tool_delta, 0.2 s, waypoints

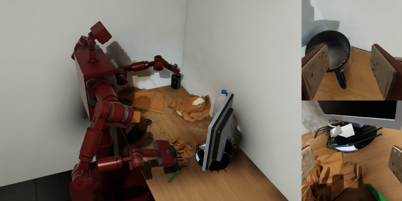R 159 1173 1183, 86 37 35, 24 31 -92, 74. L 211 1141 2057, 56 69 46, 64 0 -77, 41. Camera 1305, 0 56 83, 100 0 0

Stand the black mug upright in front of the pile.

L499499506500499500499
